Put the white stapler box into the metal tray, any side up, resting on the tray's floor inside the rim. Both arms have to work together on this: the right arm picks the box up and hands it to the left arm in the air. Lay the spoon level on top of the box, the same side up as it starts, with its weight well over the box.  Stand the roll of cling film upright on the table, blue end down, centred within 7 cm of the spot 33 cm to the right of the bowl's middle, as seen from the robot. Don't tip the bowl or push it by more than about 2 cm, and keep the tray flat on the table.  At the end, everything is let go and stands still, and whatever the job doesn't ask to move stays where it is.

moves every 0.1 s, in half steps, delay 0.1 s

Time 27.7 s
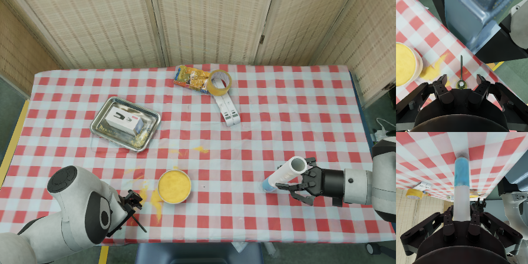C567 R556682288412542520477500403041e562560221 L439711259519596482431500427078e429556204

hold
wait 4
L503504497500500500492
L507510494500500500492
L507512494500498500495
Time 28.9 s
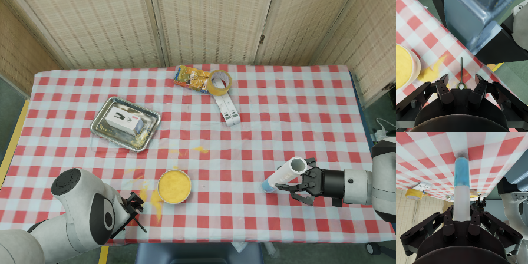C567 R556682287412542520477500403041e562560221 L441714258519596482432500427070e430556207

R500506500 L502516500
R500508502 L502516500
R499506502 L504516499
R499506502 L504516501
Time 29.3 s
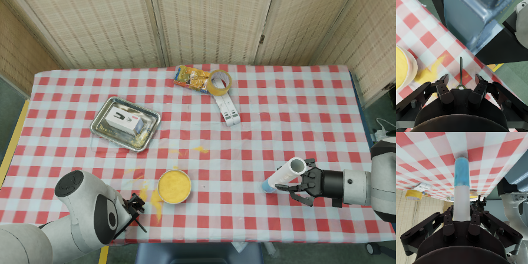C567 R556684287412543520477499403041e562561223 L441716257519596482432500427070e431557211

R500506502 L502516500
R500508502 L500512502
R500508502 L500504502
R500510502
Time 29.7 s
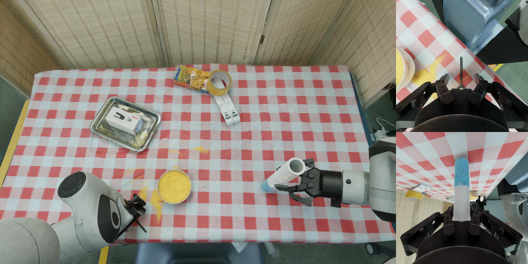C567 R556685287412543520477499403041e562562224 L441718257519596482432500427070e431558213

R500512502
R500516500
R500500500 L500500500
R500500500500500500490
